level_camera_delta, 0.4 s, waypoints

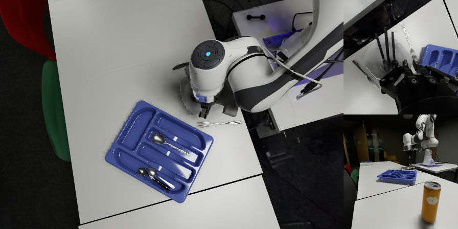R 137 703 187, 17 98 -8, -30 -2 -95, 23. Camera 817, 1 97 22, 100 -1 0

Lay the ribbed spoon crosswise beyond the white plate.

R382521363511522518499
